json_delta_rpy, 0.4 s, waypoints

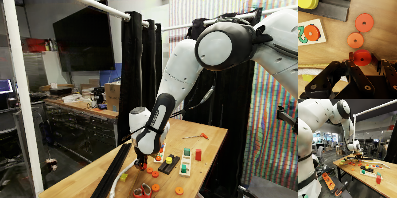R 632 63 43, 14 -17 -98, -39 90 -21, 36. Camera 108 480 561, 72 -65 -22, -68 -73 -5

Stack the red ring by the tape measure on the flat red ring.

{"arm": {"position": {"x": -31.7, "y": -8.6, "z": 14.0}, "rotation": {"roll": 5.2, "pitch": -2.7, "yaw": -20.6}, "grip": 0.25}}
